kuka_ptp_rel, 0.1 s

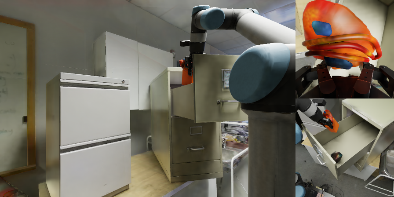R joints -214 -94 49 -73 -93 -28, 445 -155 700, 36 -31 -88, -17 -95 26, 55. Camera -27 518 539, 80 -59 3, -59 -80 -2

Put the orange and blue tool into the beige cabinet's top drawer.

PTP_REL {A1 -3.31, A2 1.20, A3 0.28, A4 2.07, A5 1.80, A6 -1.54}
GRIP(15.0)
